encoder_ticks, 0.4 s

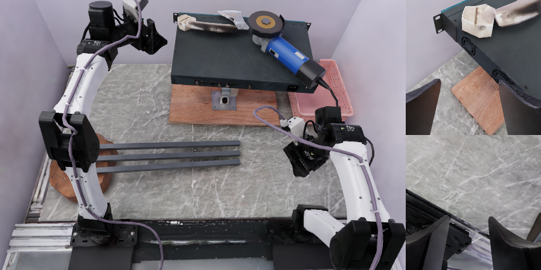R joints -4 58 52 -70 -12 -39, 166 -303 149, 26 20 -95, 59 -81 -1, 49. L joints -6 110 109 -16 39 7, 532 144 346, 67 -71 -22, -71 -70 7, 73. Camera -210 21 958, 52 -2 -85, -2 -100 2
2002,2712,2643,1255,1910,1608,49,1980,3302,3290,1867,2492,2122,73

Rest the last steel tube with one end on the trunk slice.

2002,2712,2643,1255,1910,1608,48,1987,3253,3276,1859,2464,2135,73
